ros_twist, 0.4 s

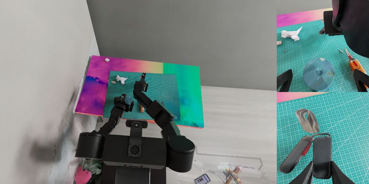R 594 -19 56, 59 -14 -80, -22 -97 0, 28. L 415 91 135, 85 -26 -46, -30 -95 -1, 94. Camera -159 -8 1228, 51 1 -86, 7 -100 2

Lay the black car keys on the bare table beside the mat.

right_twist: {linear: {x: -0.001, y: 0.000, z: 0.000}, angular: {x: 0.00, y: 0.00, z: 0.00}}
right_gripper: {position: 0.016}
left_twist: {linear: {x: 0.000, y: 0.000, z: 0.000}, angular: {x: 0.01, y: 0.00, z: 0.00}}
left_gripper: {position: 0.096}
